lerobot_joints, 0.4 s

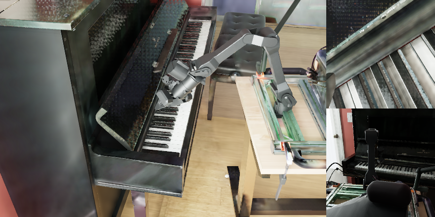R joints 8 112 74 -13 8 49, 496 46 62, 63 -6 -78, -56 -73 -39, 86. Camera 462 1209 918, 3 -80 -60, -100 -3 0
{"j1.pos": 8.2, "j2.pos": 112.5, "j3.pos": 74.0, "j4.pos": -13.2, "j5.pos": 8.5, "j6.pos": 49.2, "grip.pos": 99}

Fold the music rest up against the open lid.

{"j1.pos": -5.7, "j2.pos": 108.7, "j3.pos": 62.3, "j4.pos": 12.1, "j5.pos": 3.2, "j6.pos": 66.4, "grip.pos": 100}
